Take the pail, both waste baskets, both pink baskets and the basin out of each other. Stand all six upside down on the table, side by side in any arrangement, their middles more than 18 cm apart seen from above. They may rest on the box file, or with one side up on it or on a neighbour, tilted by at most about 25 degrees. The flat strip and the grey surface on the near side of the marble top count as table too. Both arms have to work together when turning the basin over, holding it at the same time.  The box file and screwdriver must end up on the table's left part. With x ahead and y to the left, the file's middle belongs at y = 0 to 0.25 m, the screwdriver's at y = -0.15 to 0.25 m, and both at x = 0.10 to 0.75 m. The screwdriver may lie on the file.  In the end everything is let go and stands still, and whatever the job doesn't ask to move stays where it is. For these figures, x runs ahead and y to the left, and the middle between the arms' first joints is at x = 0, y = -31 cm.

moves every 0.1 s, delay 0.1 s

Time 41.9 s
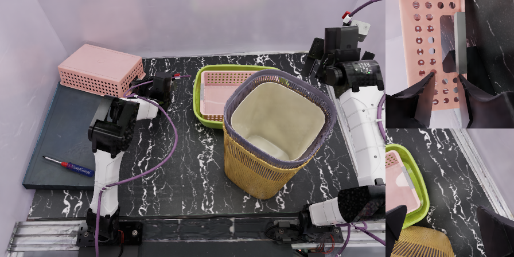C558 R589655393540558571589496454092 L435715438454539580519592466030

L524448483514490442500
L537468487500496439500
L548483490489501438500
L557497489478507437500
L562505484471511436500
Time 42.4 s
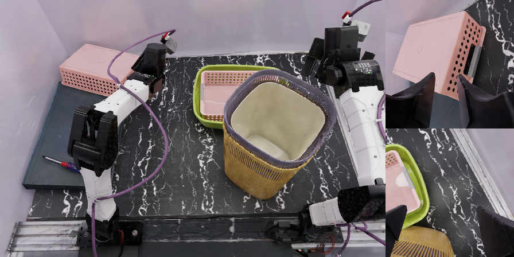C558 R589655393540558571589496454092 L447687438478544587576564487030

L569510479466512435500
L576519477462512435500
L585538470454510439500
L592550463448508442500
L592558456444502450500
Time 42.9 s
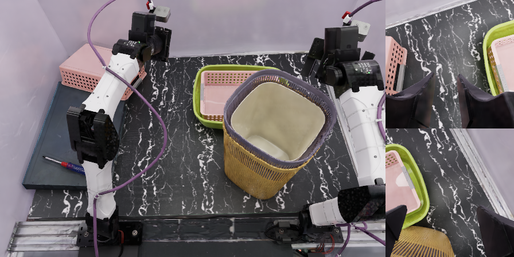C558 R589655393540558571589496454092 L470677439530558576595492469030

L591558451442498457500
L574558456450497473500
L557558464458497487500
L532549473468498496500
L514541480476498501500
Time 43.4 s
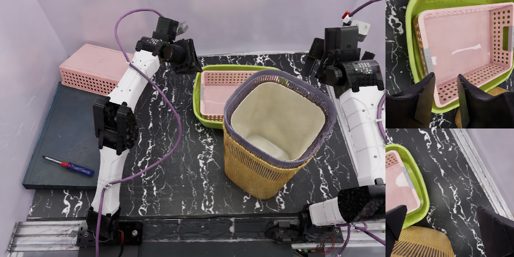C558 R589655393540558571589496454092 L497692432555569546582445485030

L503531481482498502500
L499524483486499502500
L500520486488500501500
L500519487489500501500
L501519488490500501500
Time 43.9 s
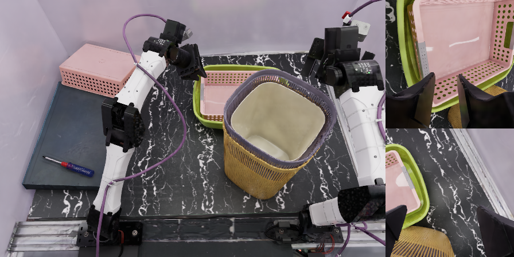C558 R589655393540558571589496454092 L499696430555574540582444491030

L501521488490500501500
L501521489490500501500
L501518491492501501500
L501514493494501500500
L501505496
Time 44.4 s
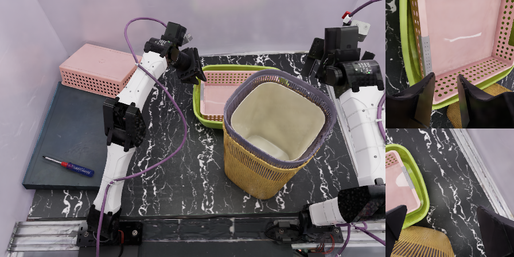C558 R589655393540558571589496454092 L499701427553577534583444497030

L501497499
L501495500
L501496500
L500496500
L500496501
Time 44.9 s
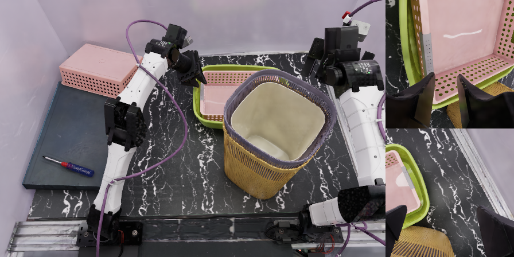C558 R589655393540558571589496454092 L499703426554578532583444498030

L500493502
L501491503503500499500
L501491503503500499500
L501491503503500499500
L501491502
L500492502
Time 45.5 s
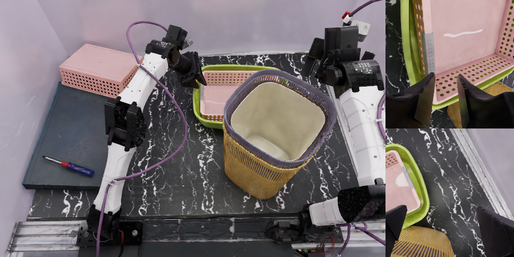C558 R589655393540558571589496454092 L499704426554578531583444498030

L500492501
L500493501
L500495500
L500497500
hold
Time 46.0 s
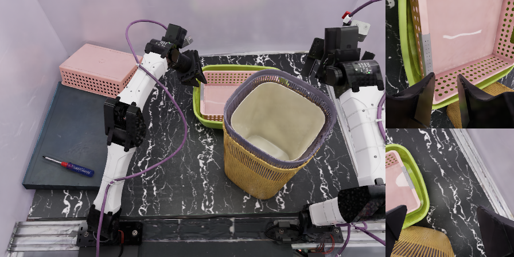C558 R589655393540558571589496454092 L499702427554577533582444497030

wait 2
L500502500
L499504499
L499511498500498501500
L498518496
L499526497
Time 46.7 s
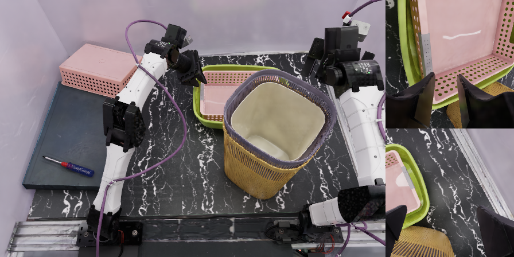C558 R589655393540558571589496454092 L499702426554577533582443497030

L500530502500497501500
L502533504501497501500
L503534505501497501500
L508528504501498498500
L514521504502498496500
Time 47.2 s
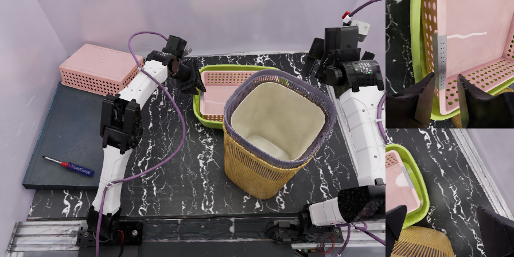C558 R589655393540558571589496454092 L499712425554578533583444499030

L518509503502497488500
L519500501502496481500
L515491500503495473500
L513481503506494467500
L511476506507493464500
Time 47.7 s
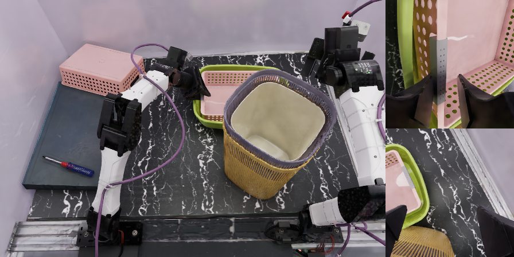C558 R589655393540558571589496454092 L504717423563569536573432502030

L507473510508493463500
L505471512508492463500
L505469511508492463500
L505470508507493466500
L504470507507494468500
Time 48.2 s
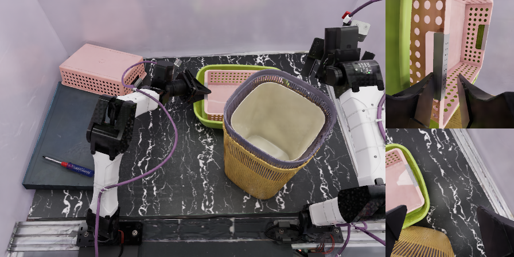C558 R589655393540558571589496454092 L505713424579540547542409506030

L503473506506496474500
L502481504505497480500
L499492504503498488500
L498504501500499493500
L498511501499499496500
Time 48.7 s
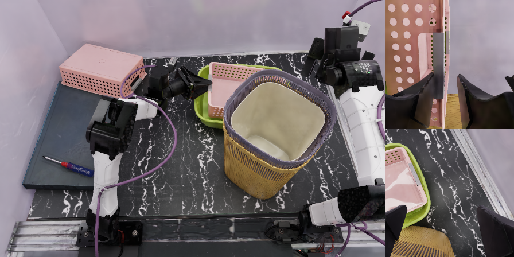C558 R589655393540558571589496454092 L507702425583515553518402500030

L497515501
L497518501
L497518501
L497517501497500501500
L498512500
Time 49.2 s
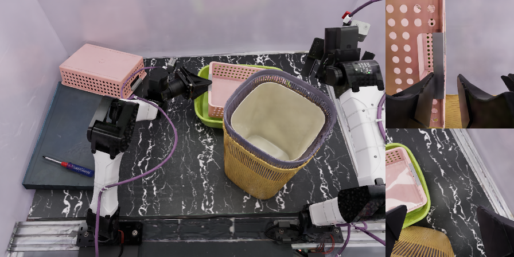C558 R589655393540558571589496454092 L506703425584512554514401500030

L499504500
hold
hold
L500500500500500501470
L500500500500500500470
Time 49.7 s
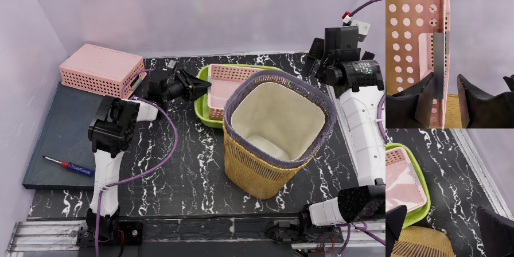C558 R589655393540558571589496454092 L506705425584513553515401501025

L500500500500500500481
L500500500500500500488
L500500500500500500488
L500500500500500500488
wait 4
L499498501500500501490
L499496501500500502490
L497491501500499505490
L495485501500499508490
L491473502500498512490
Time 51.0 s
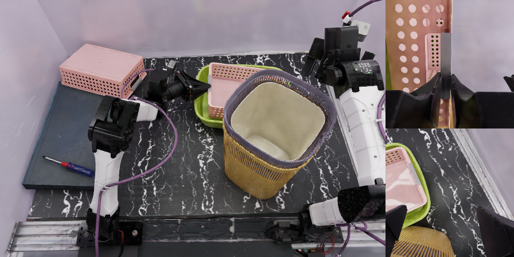C558 R589655393540558571589496454092 L506705425584514553516401501013

L488460503500497516490
L485448505502497519490
L482441506502496521490
L480436507503497522490
L479433506503497522490
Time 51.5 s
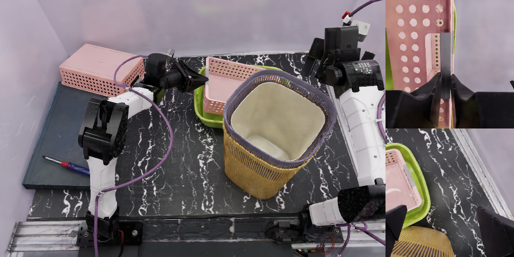C558 R589655393540558571589496454092 L502695426579530553534406504013

L477428502503498520490
L474425496502499519490
L465423486502500514490
L456423478501500511490
L449431471500500507490
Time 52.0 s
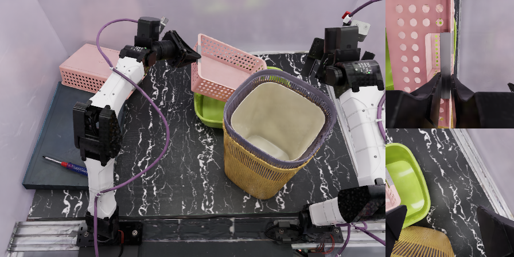C558 R589655393540558571589496454092 L494671430570544556552415502013

L446431465499500504490
L448428454504500505490
L452424443509501508490
L457430429516499516490
L459436421522497524490
